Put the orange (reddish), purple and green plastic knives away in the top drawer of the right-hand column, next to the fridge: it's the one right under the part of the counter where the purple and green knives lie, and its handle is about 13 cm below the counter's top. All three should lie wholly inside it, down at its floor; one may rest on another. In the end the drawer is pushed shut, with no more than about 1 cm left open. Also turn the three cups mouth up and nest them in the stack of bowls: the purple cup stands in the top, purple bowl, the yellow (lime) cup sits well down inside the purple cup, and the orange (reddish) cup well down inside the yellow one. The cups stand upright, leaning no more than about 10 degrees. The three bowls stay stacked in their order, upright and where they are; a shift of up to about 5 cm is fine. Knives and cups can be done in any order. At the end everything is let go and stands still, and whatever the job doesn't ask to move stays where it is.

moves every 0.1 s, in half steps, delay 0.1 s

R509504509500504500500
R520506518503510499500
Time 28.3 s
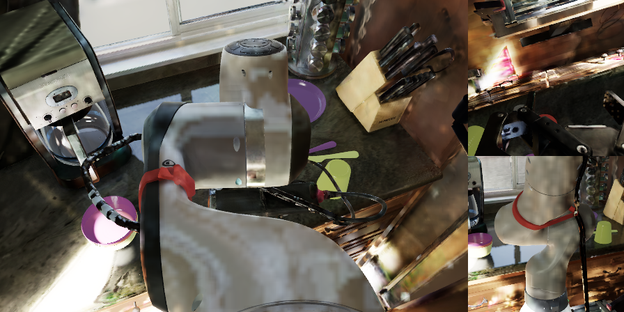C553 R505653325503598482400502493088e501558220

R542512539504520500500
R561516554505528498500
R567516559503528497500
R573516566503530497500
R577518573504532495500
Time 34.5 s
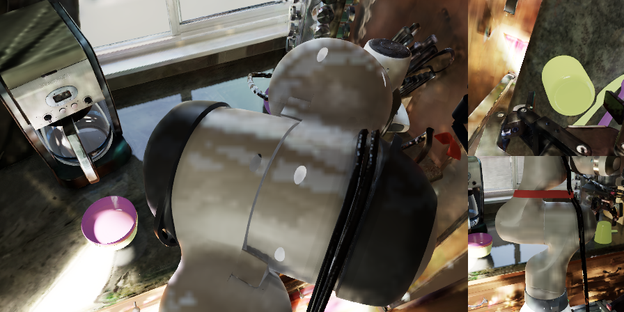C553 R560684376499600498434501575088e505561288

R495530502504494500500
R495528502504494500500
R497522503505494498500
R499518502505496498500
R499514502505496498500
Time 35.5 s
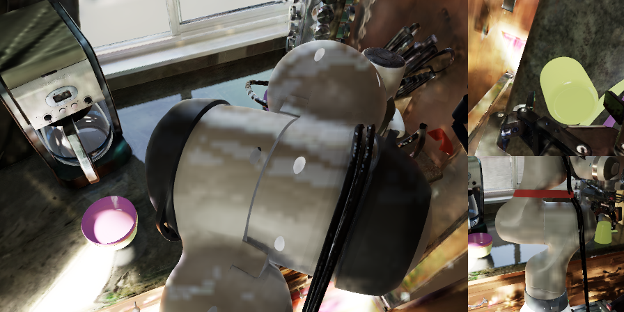C553 R559688376500600499434500575088e505561290

hold
hold
hold
hold
hold
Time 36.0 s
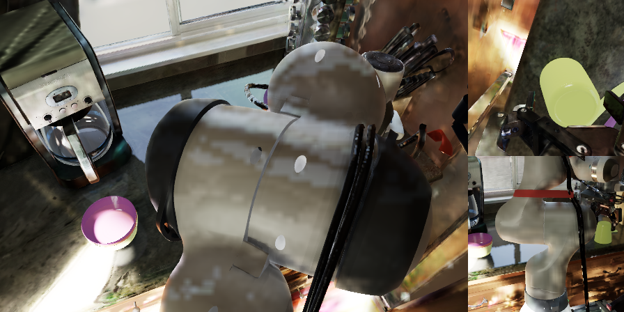C553 R559689376500600500433500574088e505561290

hold
hold
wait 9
R499500497497500501460
R499500497497500501460
R499500497497500501460
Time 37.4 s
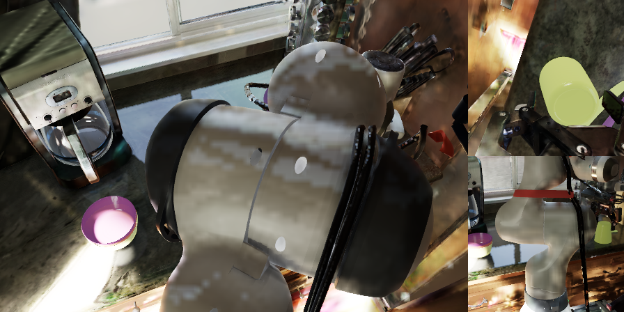C553 R559688377500600500433500574080e505561290

R499500497497500501460
R499500497497500501460
R498500499498500499460
R493490497500502500460
R486480496500506500460
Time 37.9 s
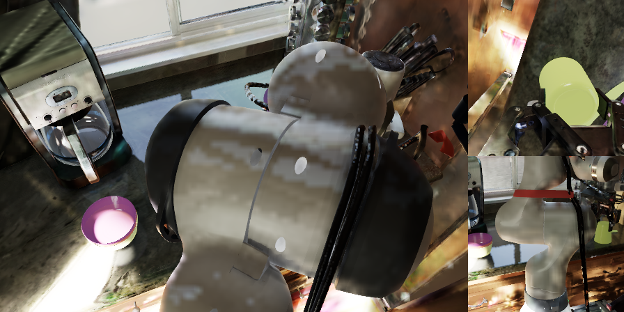C553 R559688376500600500433500574063e505561289

R467448491500514500490
R449420487500522500490
R430394481499526497490
R417382475500530496490
R405392467502532496490
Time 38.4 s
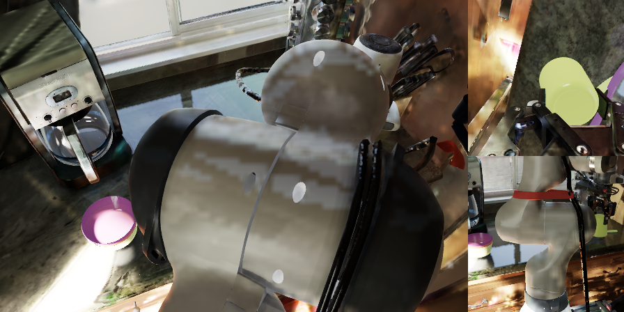C553 R552678376498600499440500580063e503558282

R397410461502534496490
R397442457502530496490
R398468458500528496490
R408486460500524496490
R409496463500524496490
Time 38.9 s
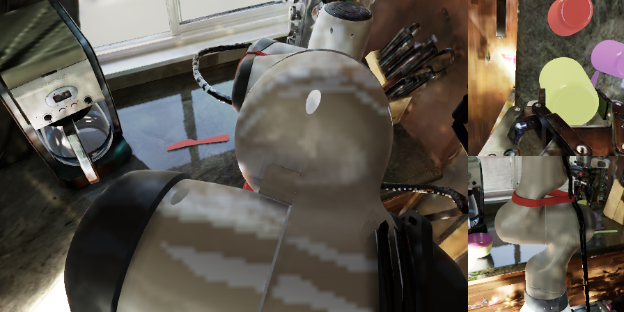C553 R533663372498600500456499590063e500553266

R417500466500522496490
R424500469500520496490
R437500473502518496490
R449500477502516496490
R461500480503512495490
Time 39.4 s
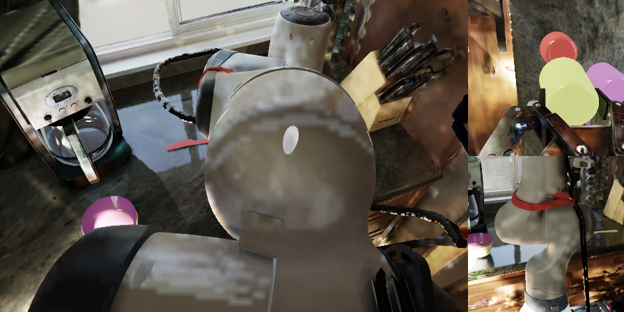C553 R518662367498600499467500594063e498552258

R468500483503510495490
R475502487503508495490
R478502490502508496490
R482502492502508496490
R481502493502508496490
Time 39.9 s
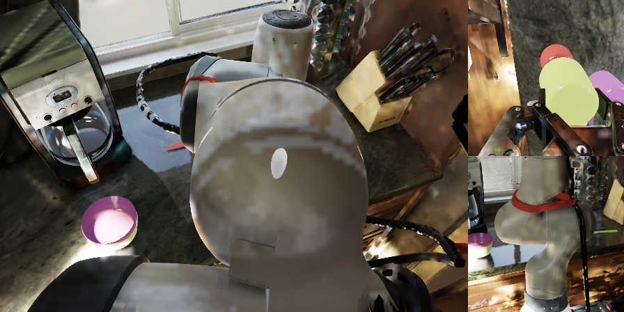C553 R512662365498600499472500596063e498552255

R479502493502506496490
R483502494502506496490
R487502494502504496490
R494502495
R497502497
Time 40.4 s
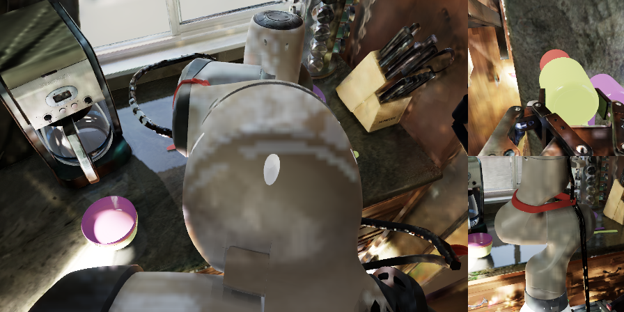C553 R510662364498600499474501597063e497552254

R497502497
R497502497
hold
hold
hold
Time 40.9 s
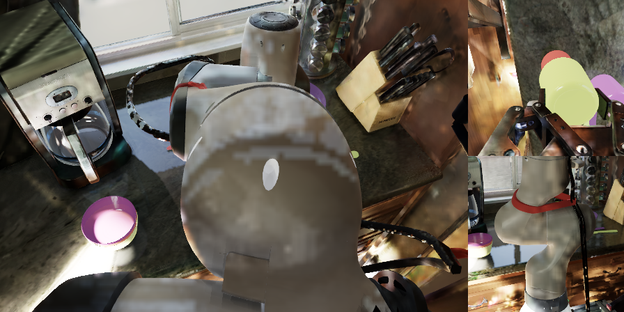C553 R509662364499600499475501597063e497552253

R505502504
R505502504
R503502503
R501502503
hold
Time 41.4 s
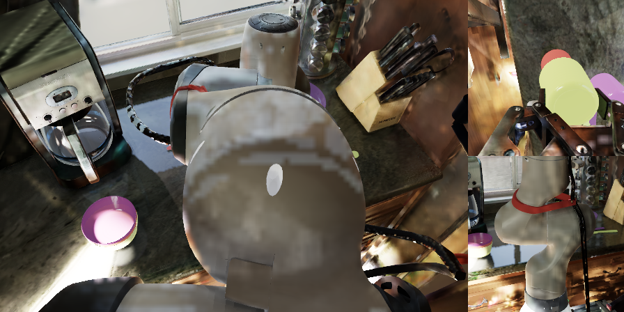C553 R509662364499600500475500597063e498552253

hold
R501512503
R501522503
R501552503
R501570503
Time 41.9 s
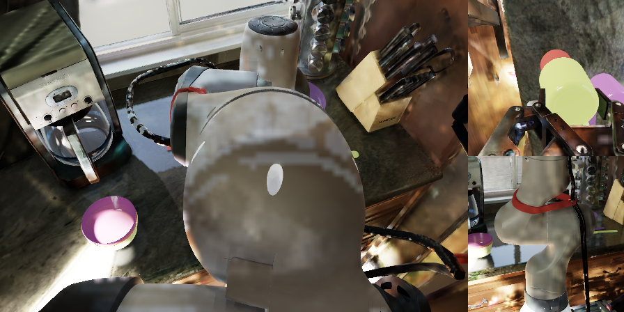C553 R509663364499600500475499597063e498552253

R500572504
R502570505
R501560507
R501552507
R501546507
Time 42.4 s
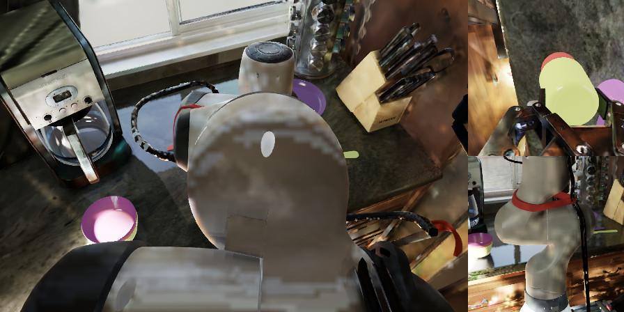C553 R509674363500600500475500597063e497552258

R501538507
R501532507
R498530508
R498528508
R499528506
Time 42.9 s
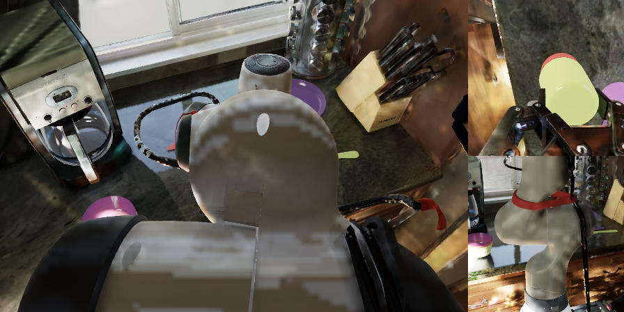C553 R510679363501600500475500597063e497552262

R497528505
R497522505
R497516505
R497512505
R497510505
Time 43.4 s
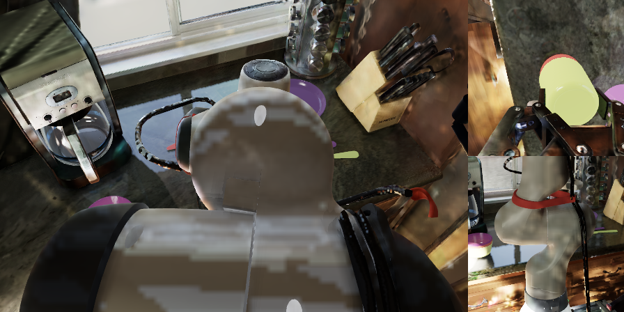C553 R510682363501600500475500597063e497552264

R497508505
R499506506
R501502507
R501498507
R502496505
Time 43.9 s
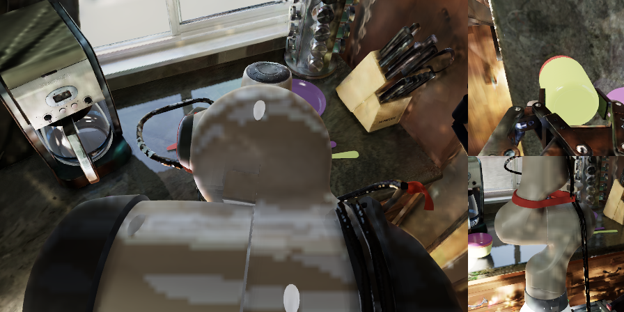C553 R509684364499600500475500597063e497553265

R501496503
hold
hold
hold
hold
R501500498498500499525
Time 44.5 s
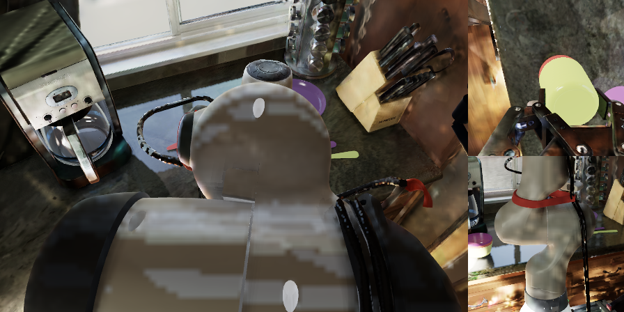C553 R509683365499600500475500597063e497553266

R501500498498500499525
R501500498498500499525
R500498496498500499518
R501492498501500494508
R501484498502500490500
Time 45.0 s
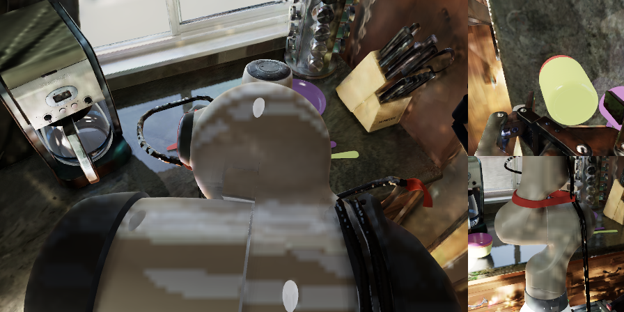C553 R509683364499600500475500597088e497553265

R503462499506500477500
R503440497510502465500
R502428501513502453500
R498422504514502449500
R498438519518502447500
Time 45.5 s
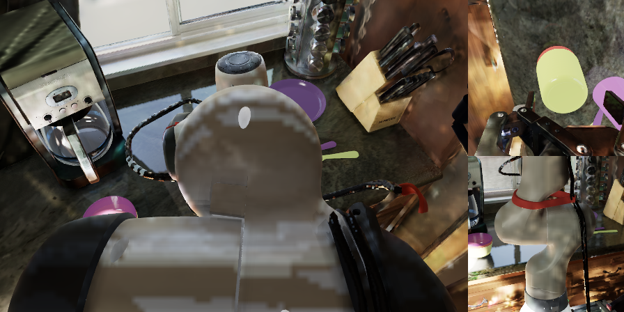C553 R509677366516599503474502596088e496552263

R498454534518504447500
R495478555518504447500
R492494569518502447500
R490508584518502447500
R487516591514502449500
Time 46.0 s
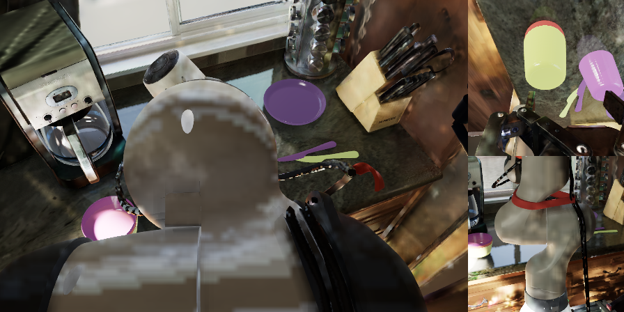C553 R508670373548587512474501597088e492552263

R488516574512502464500
R485516570511500467500
R489512563512500470500
R487508558512500470500
R484506550512498475500
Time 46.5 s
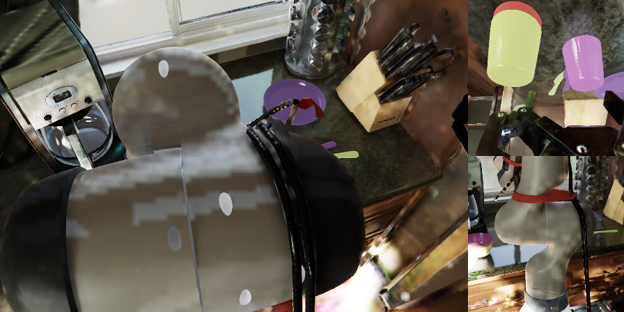C553 R508672384567573515476502597088e489556278

R482506544510498478500
R484506539508498482500
R486504535508496484500
R485504533508496484500
R486504531508496486500
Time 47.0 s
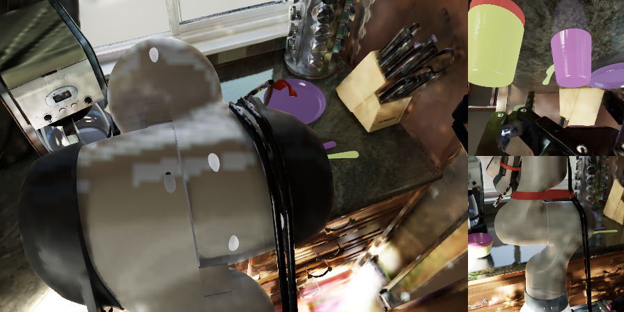C553 R507672390575564517476502597088e487559287

R484504530508496486500
R485504524507496490500
R487502518506496492500
R488502512504496495500
R489500510506496496500
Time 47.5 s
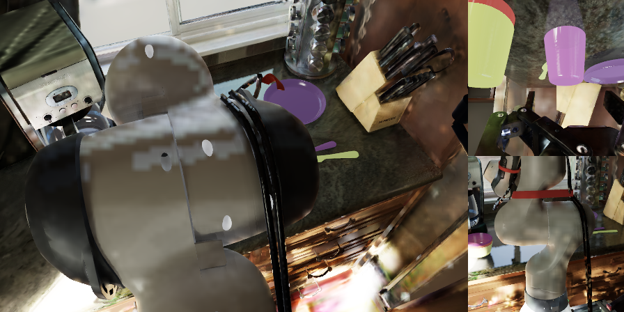C553 R506673393579559518477502597088e486561291

R490500508506496496500
R490500508506496496500
R489502506
R492502503
hold
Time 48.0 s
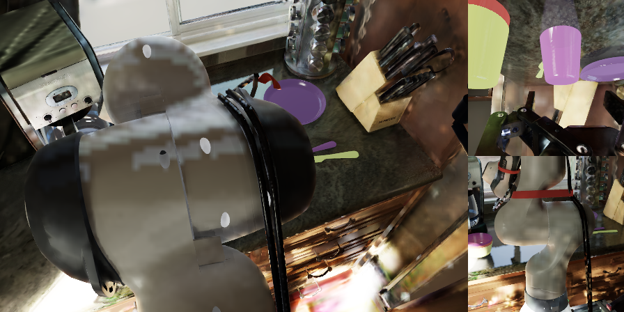C553 R505673394579558520475500597088e485562291

hold
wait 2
R513510501
R522520504
R542542508
R554556512
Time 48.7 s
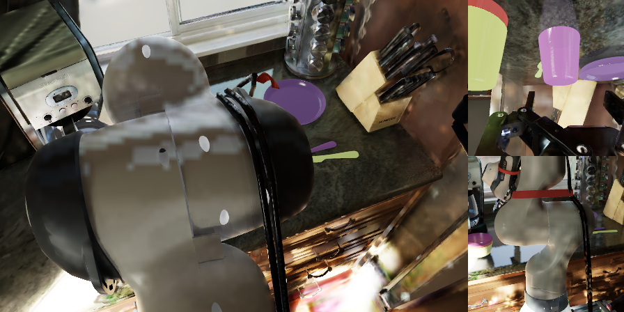C553 R506674394580556521475500597088e485562292

R556564512
R545558512
R536550512499498506500
R527540513499498506500
R523532513499498506500
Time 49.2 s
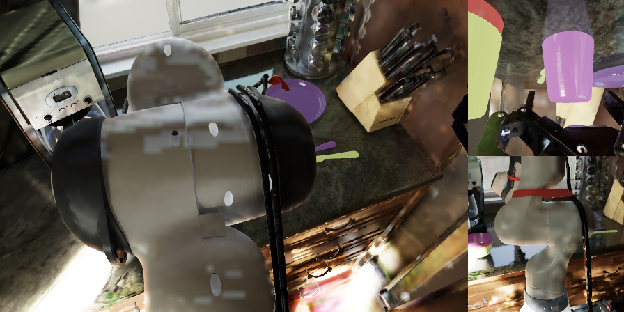C553 R515683395581555519476501597088e487565297

R518528513501498507500
R516526514502498505500
R515524511502498505500
R515524511
R515524511499498506500
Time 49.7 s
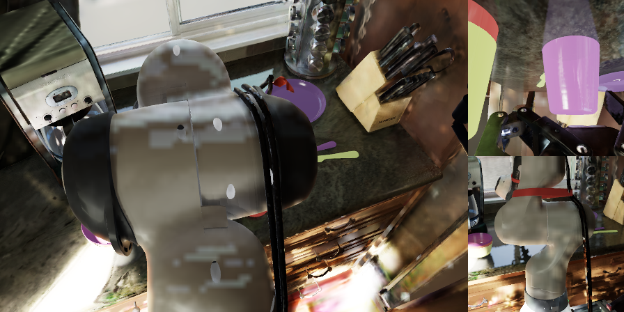C553 R518686396581555520476501597088e487567300

R513522510499498506500
R510518511499498506500
R507514510500498504500
R503512508502498505500
R501510507502498505500
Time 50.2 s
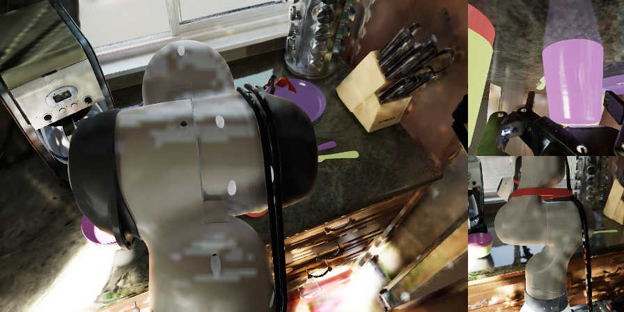C553 R520688397581556519476501597088e488568301

R501508507501498507500
R501508507499498506500
R502506505
R503504503
hold
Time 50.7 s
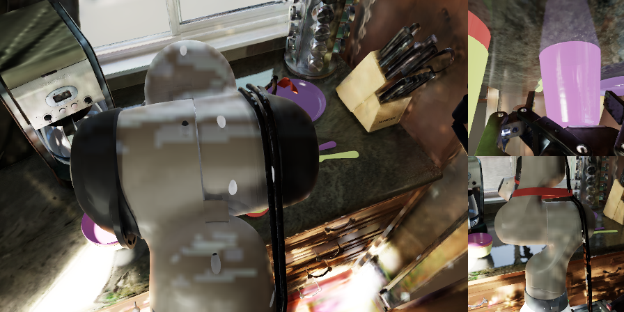C553 R520689398580557520475500597088e488568301

hold
hold
hold
R498500499498500499460
R499500497500500500460
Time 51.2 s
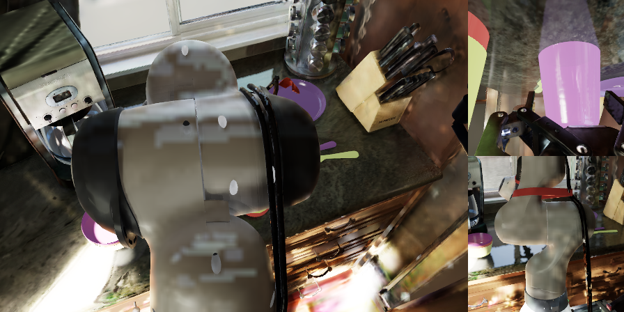C553 R520689398579558521475500597086e488568301

R499500497500500500460
R499498497500500500460
R499498497500500500460
R499498497500500500460
R499488497500500500460
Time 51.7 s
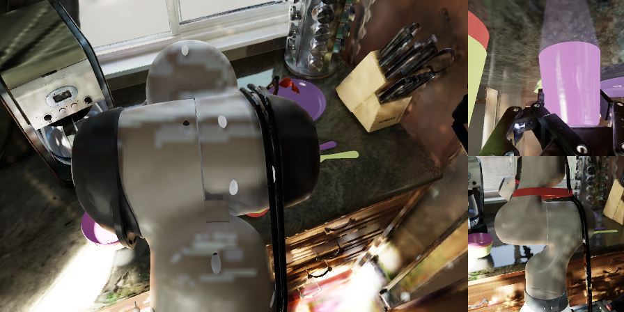C553 R520689398579558521475500597066e488568301

R499476497
R500440496
R499406493
R498372486
R497352477
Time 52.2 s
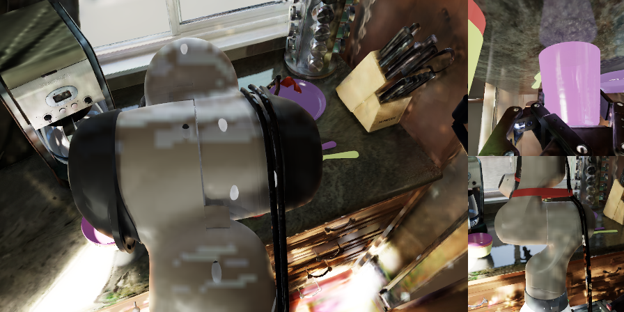C553 R520684400579558521474500596066e488566298

R496362452
R489380427
R483416398
R478444380
R481466383
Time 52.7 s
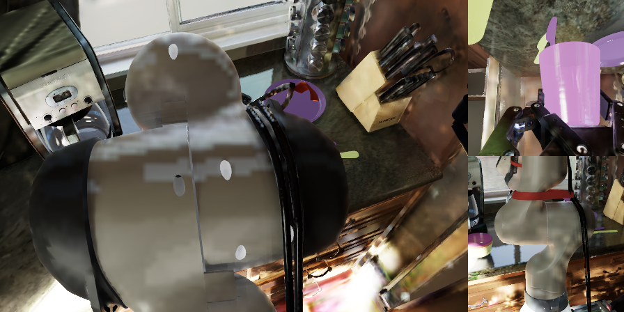C553 R518663395578558522474499596066e489558284

R483478380
R484482385
R486484390
R488484402
R491484414503506499490
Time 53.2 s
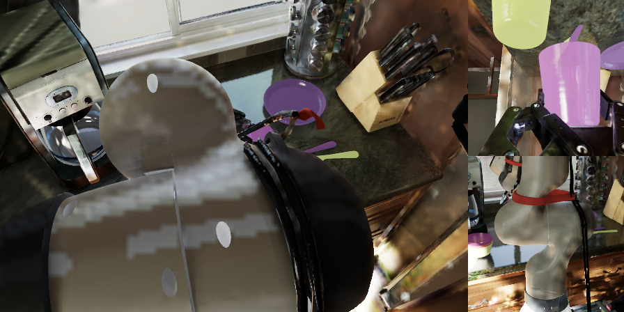C553 R515661380578558522473501596066e489554272

R493484424503506499490
R495484434503506497490
R496486441503506497490
R496486447503506497490
R497488450503506497490
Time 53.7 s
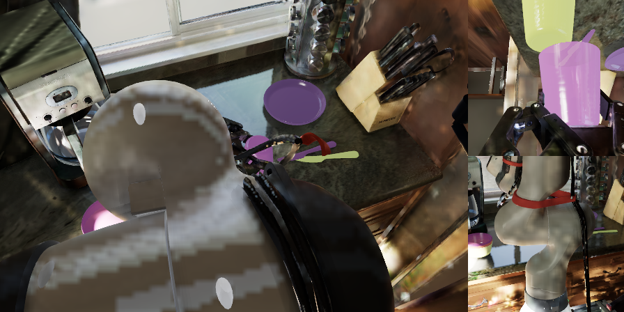C553 R513661372578559521472502596066e489552264

R496488452505506498490
R496488452505506498490
R498486457504506500490
R500486462503506499490
R501486470503506499490
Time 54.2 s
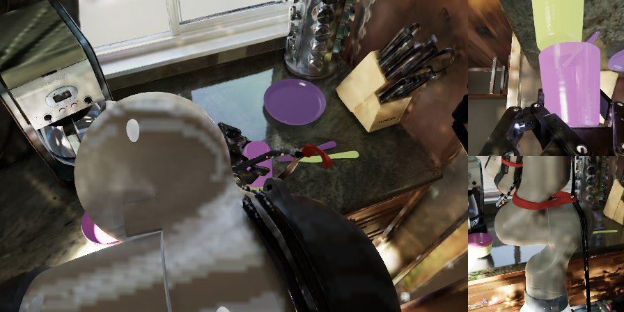C553 R513661369578559522472501596066e490552261

R500488471503506497490
R501490474503506497490
R501490474503506497490
R499490478
R499492484
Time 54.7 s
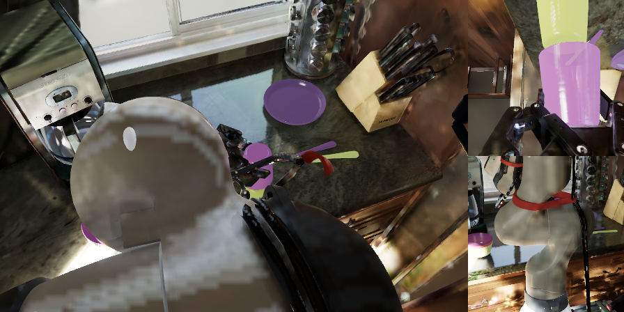C553 R513660366579558521474501597066e490552260

R500494491
hold
hold
R501502503
R500504504
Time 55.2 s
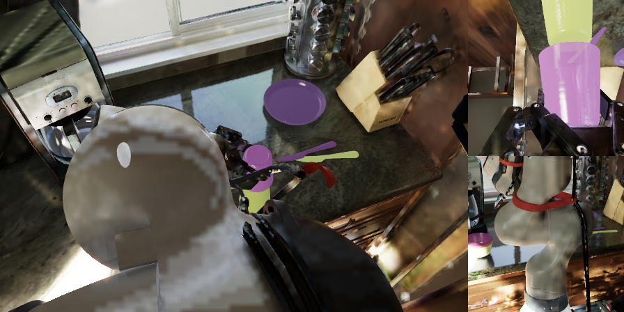C553 R513659364579557521475500597066e490552257

R500504504
R500504504
R500504504
R500504504
R500504504
R500504504
R500504504
R500502504
R500500504
R500500504
R500498504
R500498504
R500498504
hold
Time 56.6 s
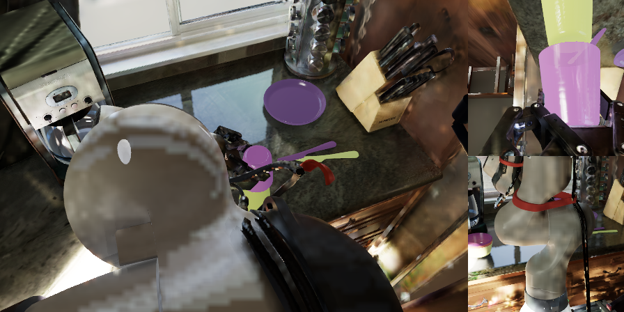C553 R512659365579557520475500597066e490552258

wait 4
R502512501
R502522501
R502552501
R500576504
R499568506
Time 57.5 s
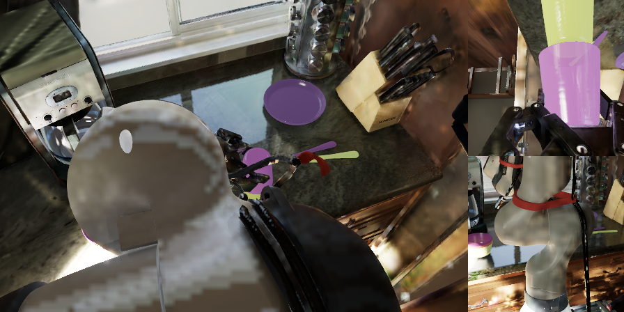C553 R513662364580557519476500597066e489552261

R501580507
R500586509
R500566509
R498556508
R498542510
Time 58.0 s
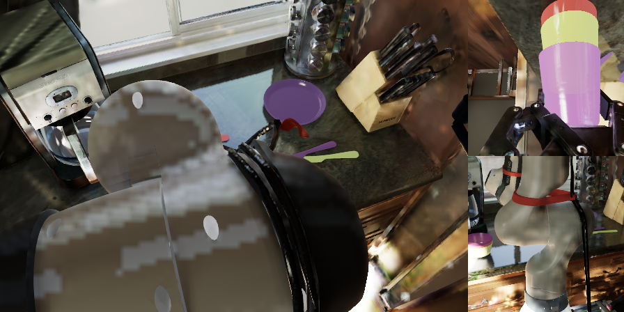C553 R513676364580557518477501597066e488554271

R498524510499496517490
R496510509494496532490
R497498507490496546490
R496490500488496554490
R489494495487494558490
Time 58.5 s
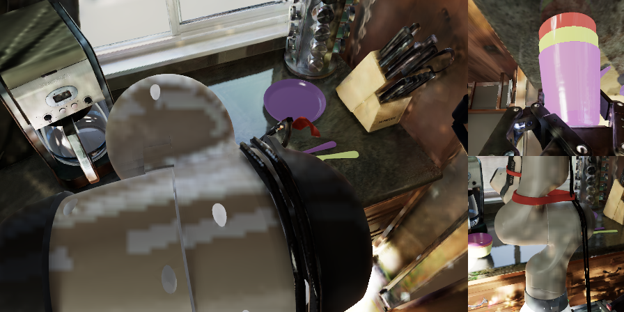C553 R513680366572567516478501597066e489554272

R485496489487494558490
R483502485488494556490
R482504483489494557490
R482510481490494555490
R482512481490494555490
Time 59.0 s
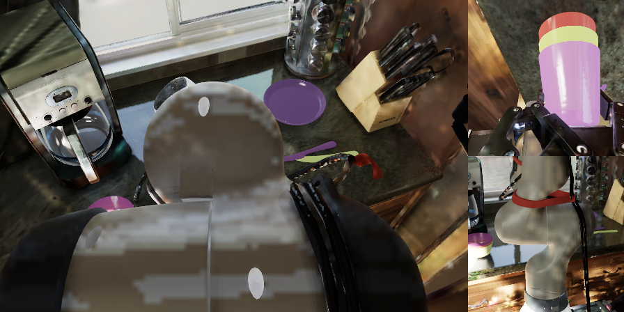C553 R512680367544589508478502598066e493553266

R482518481490494555490
R480522482490494555490
R479528484489494552490
R475532487489494552490
R477538494489494552490
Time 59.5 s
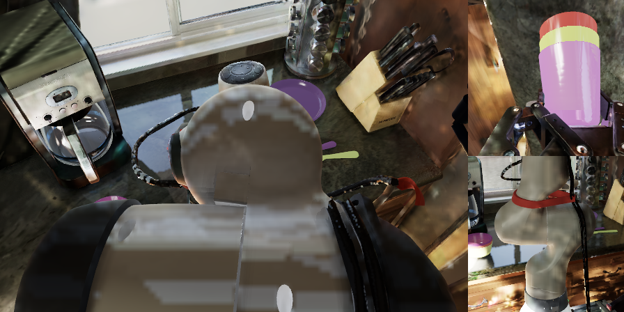C553 R511683365511599501478501597066e496553266

R481544498487494551490
R483546499487494547490
R486546498488494541490
R486542498489494534490
R487534499491494524490
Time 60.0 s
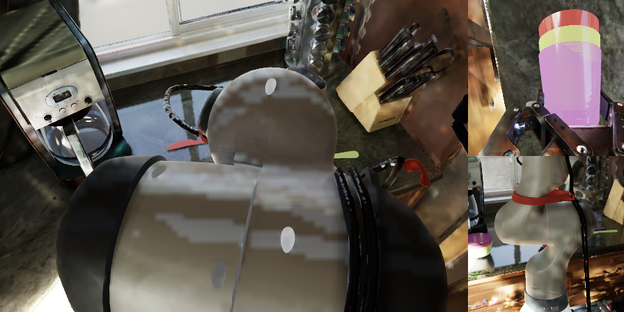C553 R509689364480598497477499597066e498554273

R490530498490496522490
R491526496492496523490
R493524497491498524490
R497518497493498521490
R498514499493498519490
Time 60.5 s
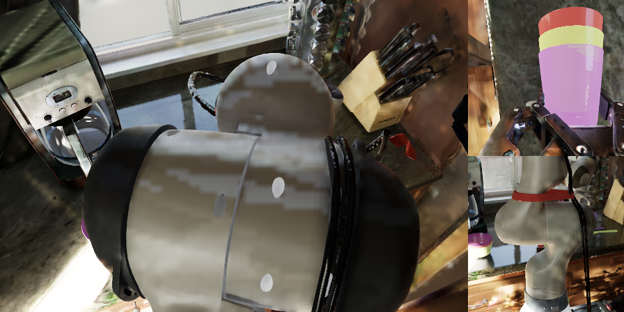C553 R508694364466594492476500597065e498557281

R498510499495498520490
R496508498495498515490
R499506497498498510490
R499504497497498505490
R497504497
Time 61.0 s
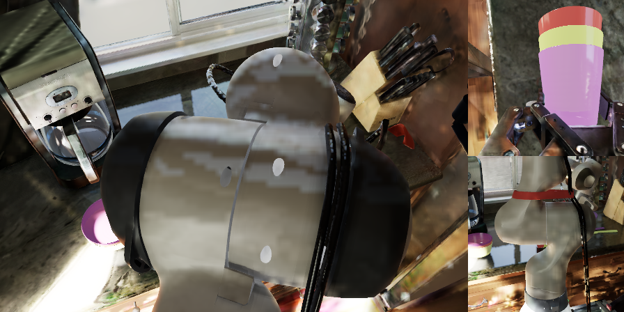C553 R508695364459590489476500597065e499559286

R497504497
R497502497
R499502497
R499502497
hold
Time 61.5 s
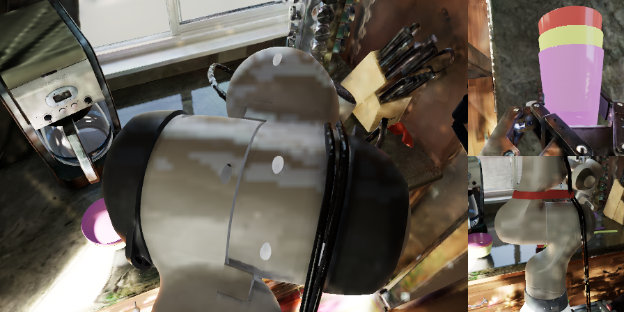C553 R507695364458590489475501597065e499559287

hold
hold
hold
R499502497500500500523
R499502497500500500523
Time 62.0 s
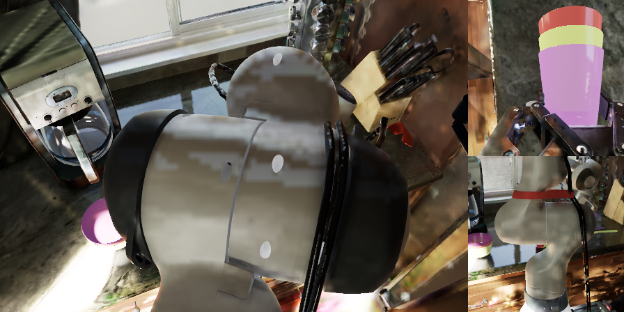C553 R507695364457590488475501597065e499559287

R499502497500500500523
R498498499500500500515
R497494501504500495506
R497492503504500491500
R491492500508500477500
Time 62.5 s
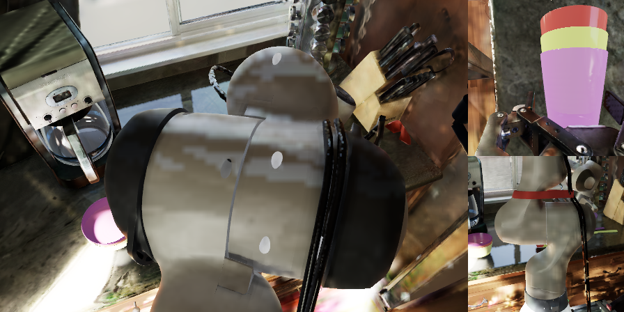C553 R507697364458590488475501597088e499559287

R486490498512500464500
R478488490513500453500
R471484487515502448500
R468480483518502447500
R471480482519502449500
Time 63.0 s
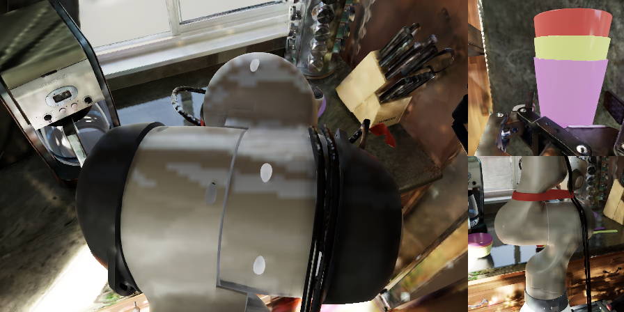C553 R506698365480598492474503596088e496557282

R477482483516502465500
R480482486515502467500
R485482489516502465500
R485484493515502467500
R477484492515502467500
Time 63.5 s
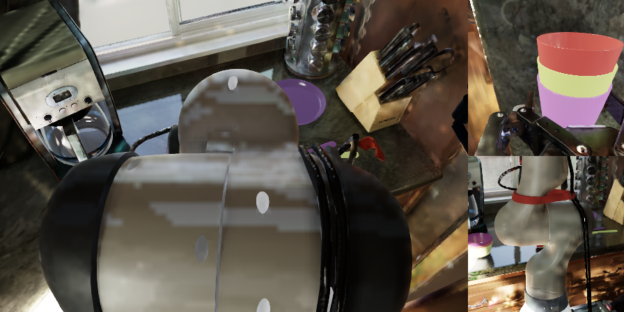C553 R504697363505600498474503597088e495555276

R475484493515502467500
R478484494513500477500
R482486496512500488500
R488486497509500495500
R492486498508500497500
